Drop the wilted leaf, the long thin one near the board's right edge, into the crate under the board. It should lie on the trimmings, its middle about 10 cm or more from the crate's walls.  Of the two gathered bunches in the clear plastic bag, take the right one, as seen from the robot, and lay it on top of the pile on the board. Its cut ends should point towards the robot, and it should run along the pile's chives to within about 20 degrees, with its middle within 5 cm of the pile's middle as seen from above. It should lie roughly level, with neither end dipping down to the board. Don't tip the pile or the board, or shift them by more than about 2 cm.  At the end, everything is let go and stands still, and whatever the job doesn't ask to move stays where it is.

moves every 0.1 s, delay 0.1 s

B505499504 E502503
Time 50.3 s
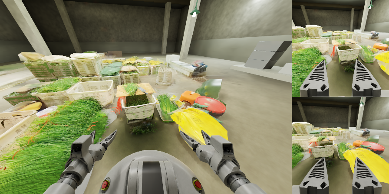C532 R568613327499536593600501500119e552562166 L442612328498537593600500502119e442560165 E500533

B510498509
B515497512
B518496514
B520495514
B521494514
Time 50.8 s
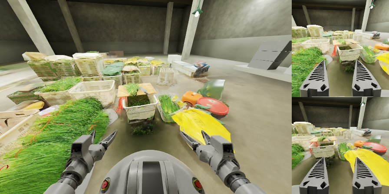C533 R567611327498536593600501501119e553561166 L441611328497537593600500504119e442558164 E500533

B521494514
B521494514
B521494515
B521494515
B521493515
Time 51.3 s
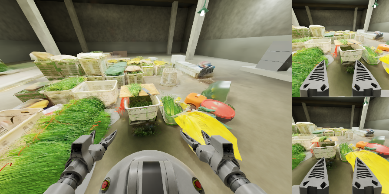C532 R564610326500536593600501499119e547559166 L438610329499537593600500502119e436557165 E500533

B521493514
B522493514
B522493514
B522494514
B521494515
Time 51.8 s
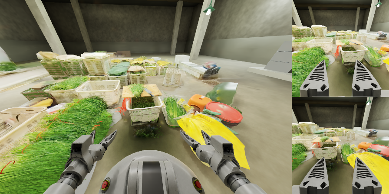C532 R569610330498536593600501501119e554559169 L443610331497537593600500503119e443557167 E500533

B521494515
B521494514
B521493514
B521493514
B521493514
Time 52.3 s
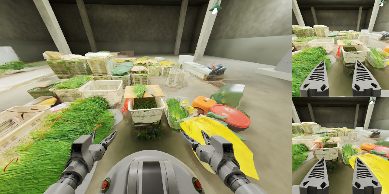C533 R565613327499536593600501500119e549562167 L439612329498537593600500502119e439560165 E500533

B521493515
B521494515
B521494515
B521494514
B521494514
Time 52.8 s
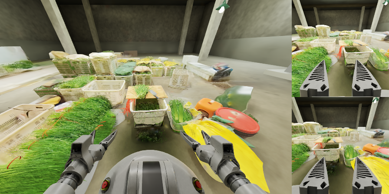C533 R567610326497536593600501503119e555559165 L441610325495537593600500505119e444557161 E500533

B521493514
B521493514
B521493515
B521493515
B521493514
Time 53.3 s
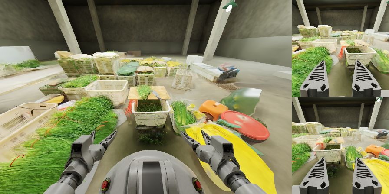C533 R566612328499536593600501500119e550562167 L440612330498537593600500502119e439559166 E500533

B521494514
B521494514
B521494515
B521494515
B521494515
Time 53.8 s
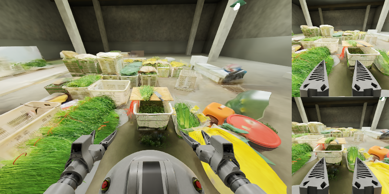C534 R566616327497536593600501503119e554565165 L440615325495537593600500505119e443563161 E500533

B521494514
B521494514
B521494514
B521494514
B521495514
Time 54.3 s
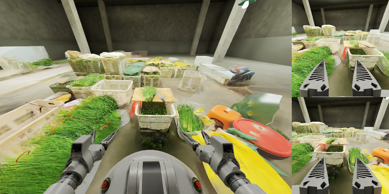C533 R569617328498536593600501501119e555566167 L443616329497537593600500504119e444564165 E500533

B521495514
B521495514
B521495515
B521496515
B521496515
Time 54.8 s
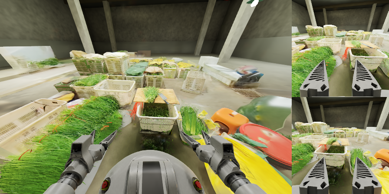C533 R571613330499536593600501500119e555562169 L445613332498537593600500502119e444560168 E500533

B521496514
B522497514
B522497514
B522497514
B522497514
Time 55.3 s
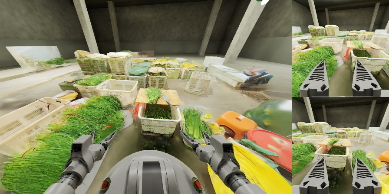C533 R567613328498536593600501501119e553562167 L441612329497537593600500503119e442560165 E500533

B522497514
B522497514
B522497515
B522497515
B522497515
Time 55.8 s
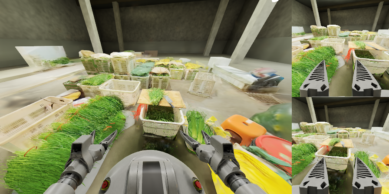C533 R567613327498536593600501502119e554562166 L441612327496537593600500504119e443560163 E500533

B522497514
B522497514
B522497514
B522497514
B522497514
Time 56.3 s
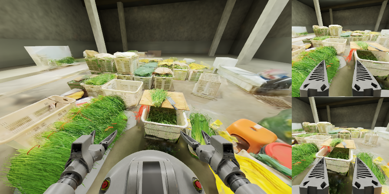C533 R568614323500536593600501500119e551563163 L442614326498537593600500502119e441561162 E500533

B522497514
B522496515
B522496515
B522496515
B522497514
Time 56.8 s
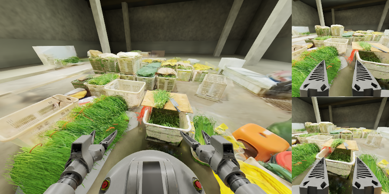C533 R572612327499536593600501500119e557561166 L446612329498537593600500503119e446559165 E500533

B522497514
B522497514
B522497515
B522497515
B522497514
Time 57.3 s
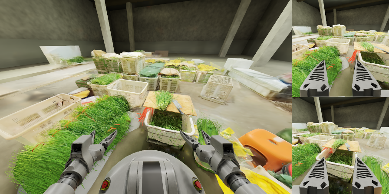C533 R570613328499536593600501501119e555563168 L444613329497537593600500503119e444561165 E500533

B522496514
B522496514
B522496514
B522497515
B522497515
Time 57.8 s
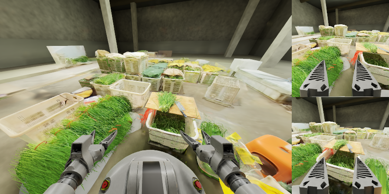C533 R566610322499536593600501500119e550559161 L440610324498537593600500503119e440557160 E500533

B522497515
B522497514
B522496514
B522496514
B522496515
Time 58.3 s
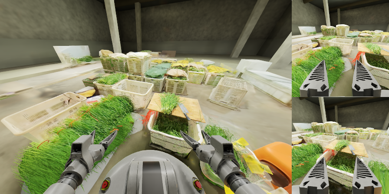C533 R566609330499536593600501501119e551559169 L440609331497537593600500503119e440557167 E500533

B522496515
B522496514
B522497514
B522497514
B522497514
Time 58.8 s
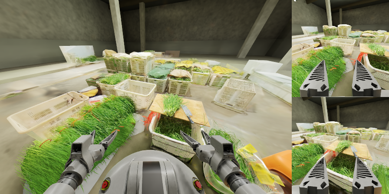C533 R567614329499536593600501501119e553563168 L441613330497537593600500503119e442561166 E500533

B522496514
B522496514
B522496515
B523496515
B523496514
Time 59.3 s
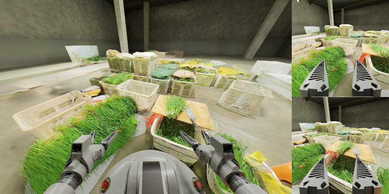C532 R563614328498536593600501502119e550563167 L437613328496537593600500504119e439561164 E500533

B523496514
B522496514
B522496514
B517498511
B512499506
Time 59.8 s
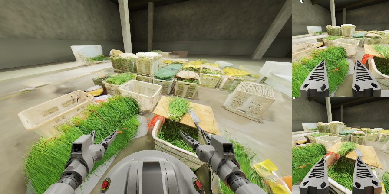C533 R566614325500536593600501500119e549563164 L440614327498537593600500502119e438561163 E500533

B508500503
hold
hold
hold
hold
E375610
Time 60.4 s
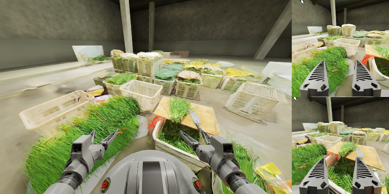C533 R569616325499536593600501500119e552566164 L442616327498537593600500502119e442564163 E495537

E375610
E419566
E480515
hold
hold
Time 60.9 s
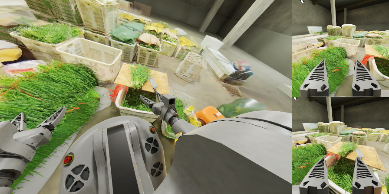C550 R530605340464536586593501538119e576556186 L413604294463537585592500540119e474552142 E475554

R508504508497501499500
R516507517495502498500
R524508528493503498487
R529509534491503498487
R529507537490503498487
R528505538491504498493
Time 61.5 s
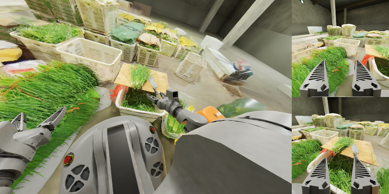C550 R543611350470550581594502533103e576575199 L413604294463537585592500540119e474552142 E475554

R527504539492504498488e507558592
R527506540491503498492e527538593
R531506541491503497488
R538508542490504495492e572490579
R546510544488505494487e571478579
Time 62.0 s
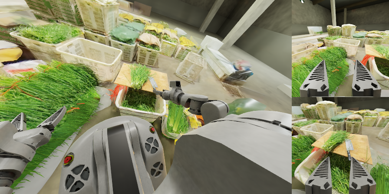C550 R554616365475563574596505528082e586594238 L413604294463537585592500540119e474552142 E475554

R553510549487505494492e563470581
R556508552487506493488e552466579
R553504551489506493492e538464569
R541505544491504495488
R536506540491504496492
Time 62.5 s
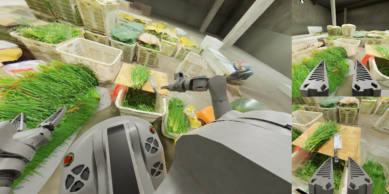C550 R575623385486579560598503519059e608582269 L413604294463537585592500540119e474552142 E475554

R534506538491503497488e520456546
R536504539491504496492e520447544
R539504538491505495489
R537500540493506496493
R526497536498511498500
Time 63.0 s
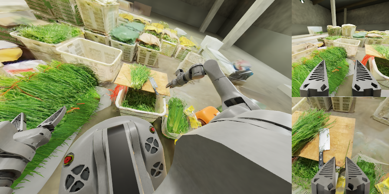C550 R591633399494590542599500513038e614564291 L413604294463537585592500540119e474552142 E475554

R514494531502515500500e491495519
R503506518501516501500e492504509
R505508514501516500500
R501507510501512500500
R498507507501509500500
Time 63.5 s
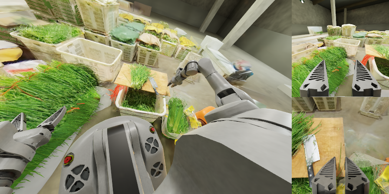C550 R597637410507591541599498487036e610562300 L413604294463537585592500540119e474552142 E475554

R498503504501505501500
R497501502e502496501
Re503494501
hold
hold
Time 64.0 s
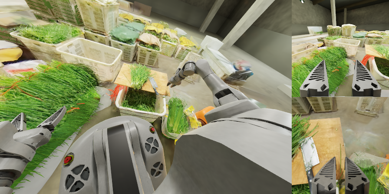C550 R597638411508591542598499482036e608563300 L413604294463537585592500540119e474552142 E475554

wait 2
R500508504499500500494
R502515509499500500494
R503520516501500500488
R502524520501500500492
R500518513
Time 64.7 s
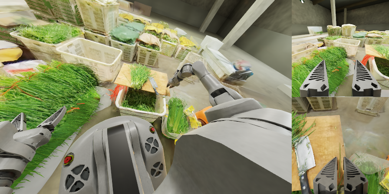C550 R598646414509591541598498483023e605565303 L413604294463537585592500540119e474552142 E475554

R498507508
R500505503
R501504501
R501502501
R501502501
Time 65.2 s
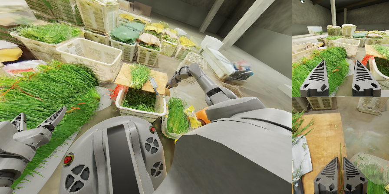C550 R597650417508591541598499482021e602567305 L413604294463537585592500540119e474552142 E475554

R501502501
R502502500
R502502500500500500480
R502502500500500500480
R503502499
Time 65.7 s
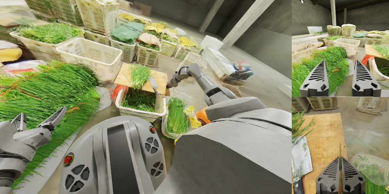C550 R597650417508591541598500483005e602567305 L413604294463537585592500540119e474552142 E475554

R502501500
R502501500
R502501500
R501490497500498499497
R499479494500496499497
R498465491500493499497
R498458488500490499497
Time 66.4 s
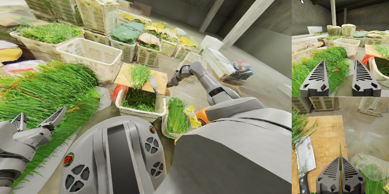C550 R595643415505591542599500488004e605564304 L413604294463537585592500540119e474552142 E475554

R501473492500494499497
R503493496
R502500498
R502499499
hold
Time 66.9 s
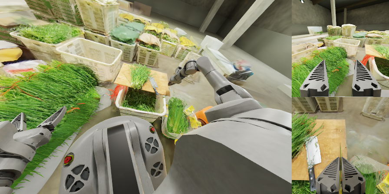C550 R595636413503591542600499493004e609560302 L413604294463537585592500540119e474552142 E475554

hold
hold
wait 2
R490500492501496500497
R480500483503492501497
R470505470505487501497
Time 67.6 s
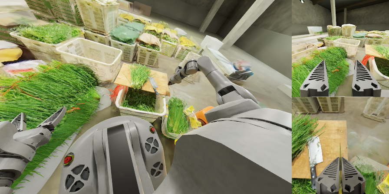C550 R592634412501589545600500497004e611560299 L413604294463537585592500540119e474552142 E475554

R465511460505484500497
R461518451504482499497e512522454
R460522447503483500497e506527455
R456516450502485502497
R456512453503486502497
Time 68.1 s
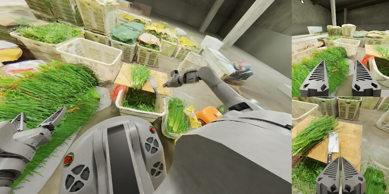C550 R571633393485583554596500527004e619565279 L413604294463537585592500540119e474552142 E475554

R457507457503489501497
R456506457502493501497
R457503462502495501497
R456503462501495502497
R456513465501496501497
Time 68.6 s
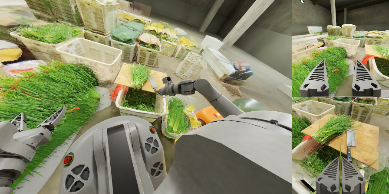C550 R552635375477580555592499540004e620570266 L413604294463537585592500540119e474552142 E475554

R456521470501496501497
R465532486501497501497
R474540501
R482543513
R485543520
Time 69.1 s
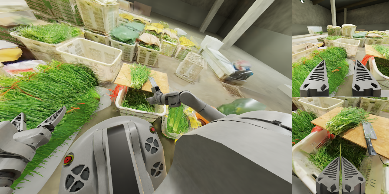C550 R535653364474580554589499545004e616576263 L413604294463537585592500540119e474552142 E475554

R487538524
R487532527
R488527529
R487524529
R489517524
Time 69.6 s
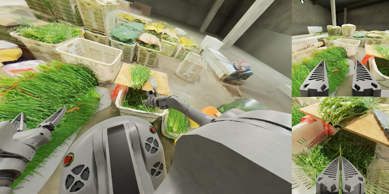C550 R530675374475580554590499544004e607584268 L413604294463537585592500540119e474552142 E475554

R490511520
R493505511502500501522
R495500506501500501522
R496500501500500501516
R497500499
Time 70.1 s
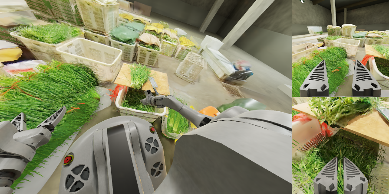C550 R528677379474579556590499544024e603587271 L413604294463537585592500540119e474552142 E475554

R497501499
R497501499
R498500499
hold
hold
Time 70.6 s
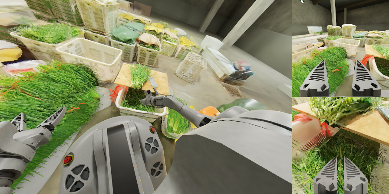C550 R528677379474579555590499544024e603587271 L413604294463537585592500540119e474552142 E475554

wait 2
R503488495
R507475489
R515464483500500499507
R518458476499499498507
R520457472499499498508
R520459470499499498506
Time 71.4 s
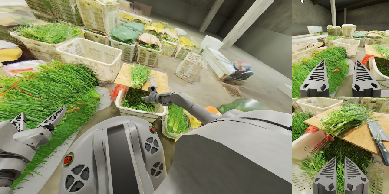C550 R532655373472578557590500543032e612579265 L413604294463537585592500540119e474552142 E475554

R526465466499502498509e518484468
R532469465500505498507e513488459
R540480463500509499510
R547488464501511499507
R553498466502514499509
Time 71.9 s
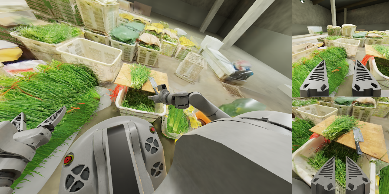C550 R546638362478576561594498535044e619572250 L413604294463537585592500540119e474552142 E475554

R555503468502517500507
R556505470502518501510
R557504473503518501507
R558504473504518500510
R558504474504518500507
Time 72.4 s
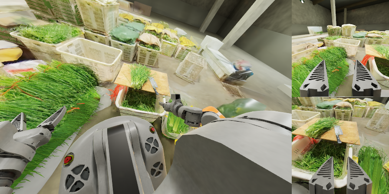C550 R573637350497571570600498507058e614565218 L413604294463537585592500540119e474552142 E475554

R556507472503517501509
R557507473503517500507
R557511472502517500509
R556514473503516500506
R555520475502514500507e473498480
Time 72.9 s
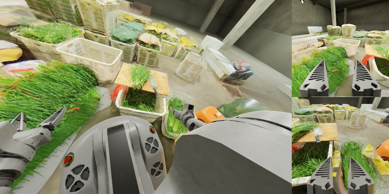C550 R600639339517566573598499478072e603556198 L413604294463537585592500540119e474552142 E475554

R553525476501512500505e476504487
R549530479501511499505
R545534481500509499500
R535535486500507500500
R529534489500505500500
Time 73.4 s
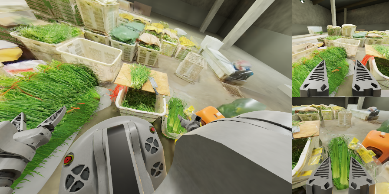C550 R624654329531565570592500460079e593558193 L413604294463537585592500540119e474552142 E475554

R515525495
R505516499
R500507501
R501502501
hold
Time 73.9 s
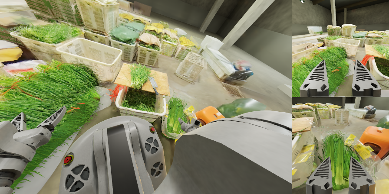C550 R630663327533565569590500457079e591564195 L413604294463537585592500540119e474552142 E475554

hold
R505507509
R509514518500501499500
R511518526500502500492
R513520529500502500492
R513517527
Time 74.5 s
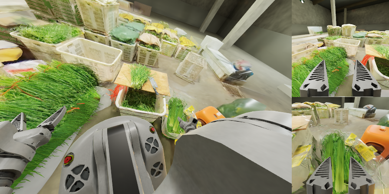C550 R632669334533565568590500456072e592571201 L413604294463537585592500540119e474552142 E475554

R513518527500502499496
R513520528
R510516524
R508518521500501500500
R508522521
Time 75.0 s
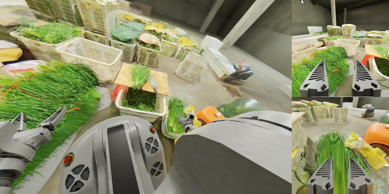C550 R639679345536565567589499454066e593582214 L413604294463537585592500540119e474552142 E475554

R507522520
R507519519
R505514514
R504510511
R502505506501500500492
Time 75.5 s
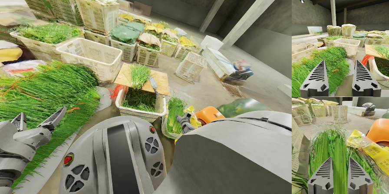C550 R642689353536565567588499453066e592588224 L413604294463537585592500540119e474552142 E475554

R500501503501500500492
R500500501500500500484
R500501499499500500484
R500501499500500500484
R500501500500500500484
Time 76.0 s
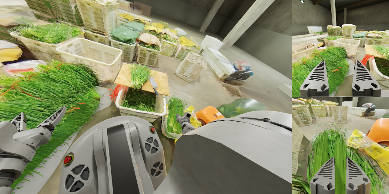C550 R642689354536564568588500453046e591589226 L413604294463537585592500540119e474552142 E475554

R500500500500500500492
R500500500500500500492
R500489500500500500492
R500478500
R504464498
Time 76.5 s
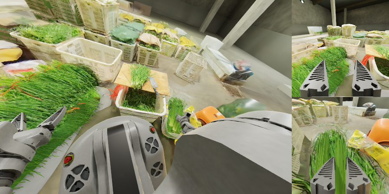C550 R641687355535565568589501453046e592588225 L413604294463537585592500540119e474552142 E475554

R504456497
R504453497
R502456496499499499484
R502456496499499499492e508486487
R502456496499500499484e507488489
